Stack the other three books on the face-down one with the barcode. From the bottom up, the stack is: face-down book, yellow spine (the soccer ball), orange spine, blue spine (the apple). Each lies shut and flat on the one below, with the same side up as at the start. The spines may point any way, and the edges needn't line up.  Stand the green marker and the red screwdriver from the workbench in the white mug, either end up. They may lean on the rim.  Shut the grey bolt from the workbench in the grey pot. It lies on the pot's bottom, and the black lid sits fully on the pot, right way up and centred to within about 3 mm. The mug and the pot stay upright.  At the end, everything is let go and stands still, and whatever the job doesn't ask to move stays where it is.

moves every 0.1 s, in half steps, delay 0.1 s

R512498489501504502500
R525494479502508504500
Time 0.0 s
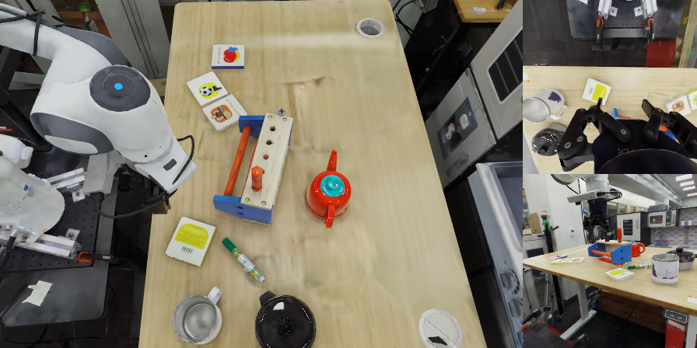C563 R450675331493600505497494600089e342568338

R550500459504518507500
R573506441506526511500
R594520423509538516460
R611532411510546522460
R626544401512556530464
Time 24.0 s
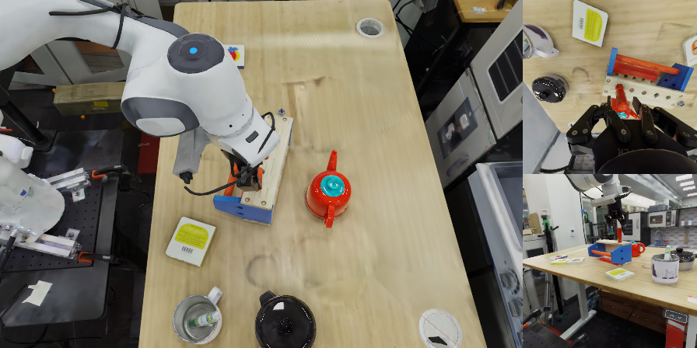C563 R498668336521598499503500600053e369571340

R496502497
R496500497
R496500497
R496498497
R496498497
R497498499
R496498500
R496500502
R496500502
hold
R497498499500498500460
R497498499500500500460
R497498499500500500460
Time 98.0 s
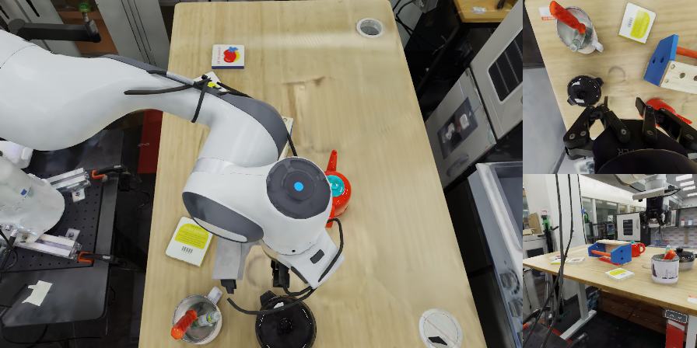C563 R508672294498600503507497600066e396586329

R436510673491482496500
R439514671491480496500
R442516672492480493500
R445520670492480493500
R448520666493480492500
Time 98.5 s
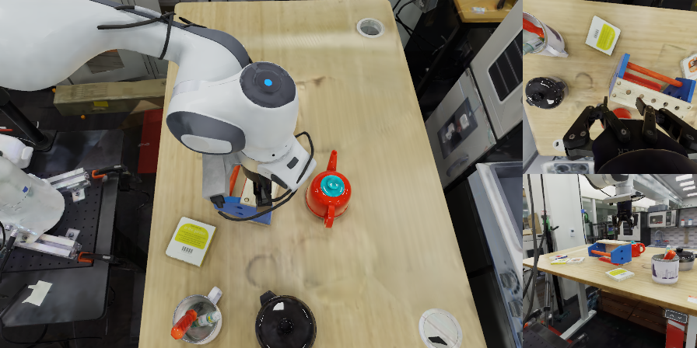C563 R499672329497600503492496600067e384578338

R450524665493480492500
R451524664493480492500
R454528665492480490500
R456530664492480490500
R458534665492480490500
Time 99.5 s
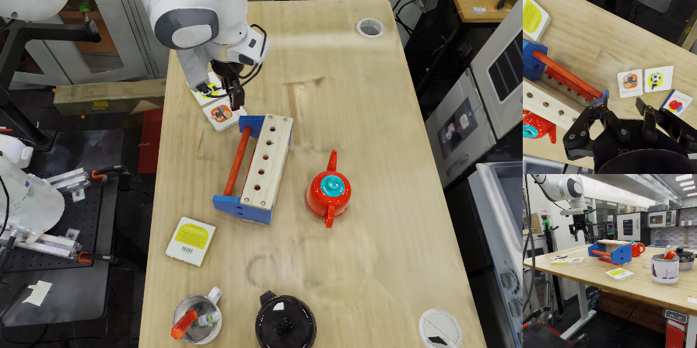C563 R480680395496600502463497593067e376575351

R483568660498486492500
R491570653498486492500
R500578632499490494500
R504582614501492493500
R510582593501494493500
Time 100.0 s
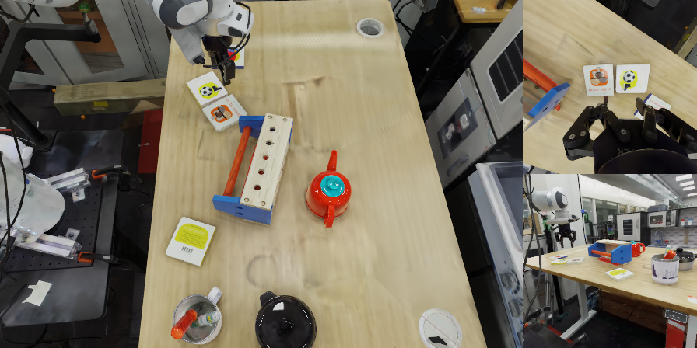C563 R471691425497600500451498587067e383579360

R512578576501496493500
R514556554501498493500
R517534539501500493500
R517516527501500493500
R518506520501502493500
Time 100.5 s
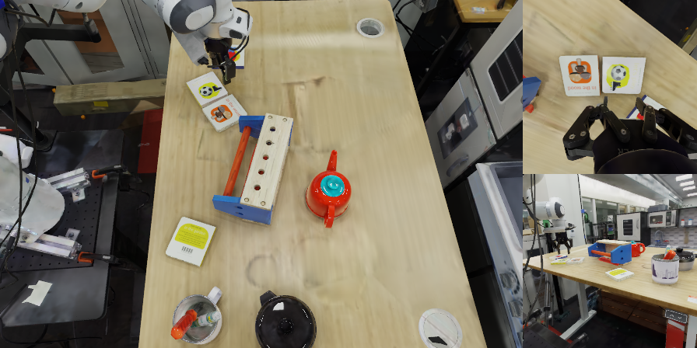C563 R470701434496600500449498586067e389585364

R515506519501502493500
R511508517501502493500
R509510516501500493500
R505510513
R502506508
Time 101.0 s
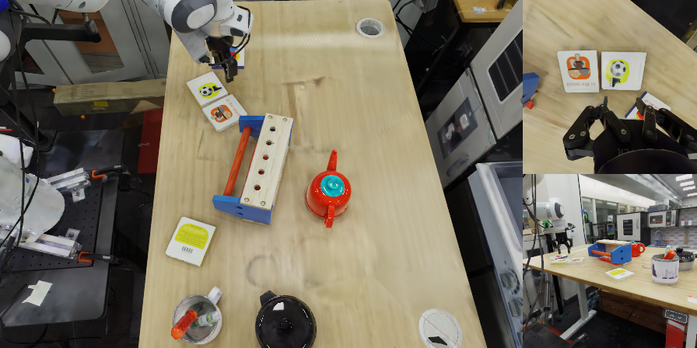C563 R472702436499600500449500586067e390585365

hold
hold
R503496496
R501498497
R500498496
R500500496
R500500496
R500500496
R500500496
R500500496
R500500496
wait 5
R499510498
R500522496
R500534496
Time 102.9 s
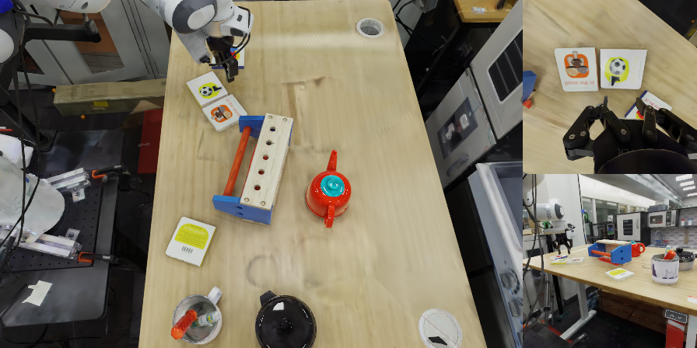C563 R472702437500600500449500586067e390586366

R501544497
R503546501
R504542503
R502528504
R503516505
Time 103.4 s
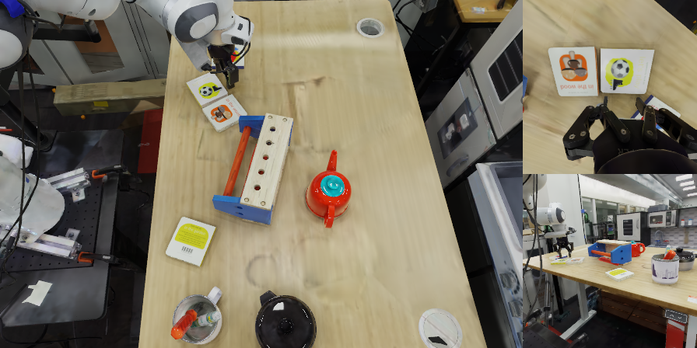C563 R472708436500600500449500586067e392587366

R502508504
R502504504
R502504504
R502504504
R502504504
R499504503
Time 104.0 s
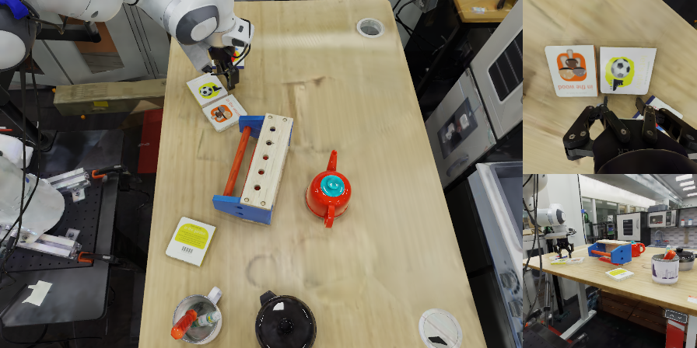C563 R473710436500600500449500586067e393588366

R499504503
hold
hold
hold
hold
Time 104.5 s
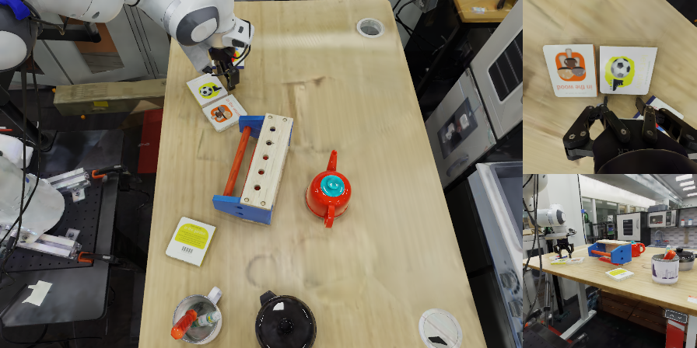C563 R473710436500600500448500586067e393588367

hold
hold
R493500495
R485500490498500501500
R474498478498506501500
R465496469498512501500
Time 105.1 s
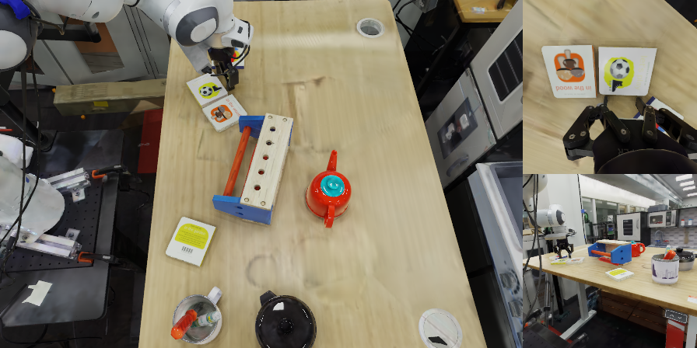C563 R472711436500600500449500586067e393588367

R448492456500522500500
R433488445500530500500
R416486439500538500500
R406488438501544502500
R405488443501544502500
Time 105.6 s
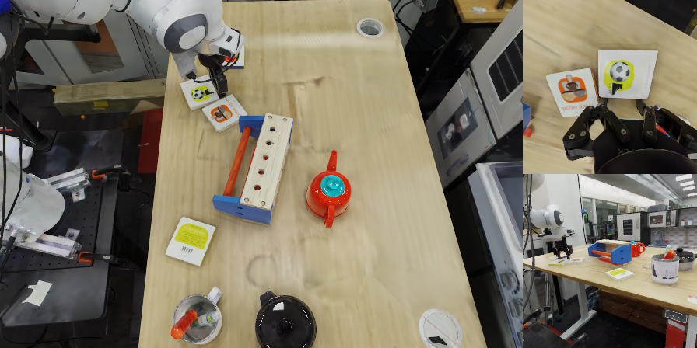C563 R465712430501600499463501593067e388584364

R407488448501544502500
R419488458501542502500
R430488464502540504500
R441488471502536504500
R450488475503532501500
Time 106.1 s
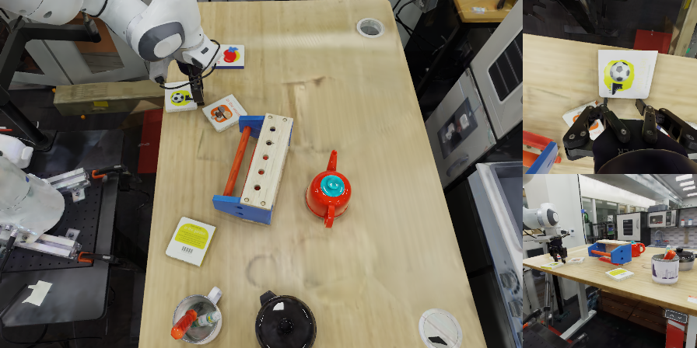C563 R454712424500600499486501599067e380578361

R461488483503526501500
R465488487503520501500
R474488489503514501500
R480488493504508503500
R484490495502506504500
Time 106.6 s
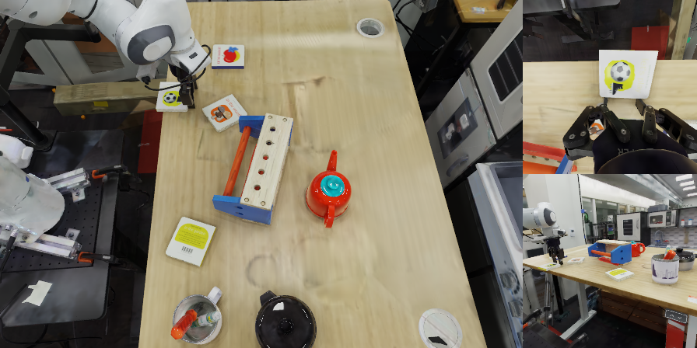C563 R449711421501600499501501600067e376576360

R486490496
R487490498
R487490498
R487490498
R489492497
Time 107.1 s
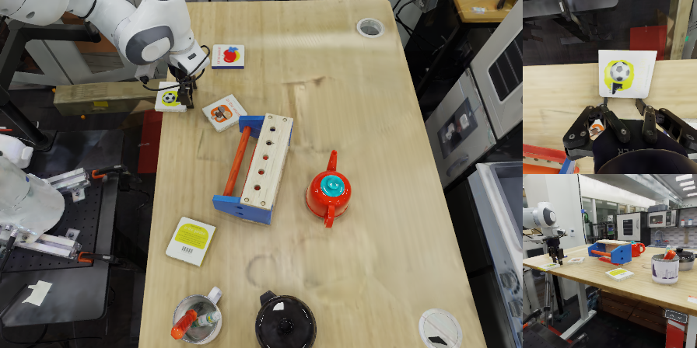C563 R448711421500600500503500600067e375576360

R491494496
R494496497
R495500496
hold
hold
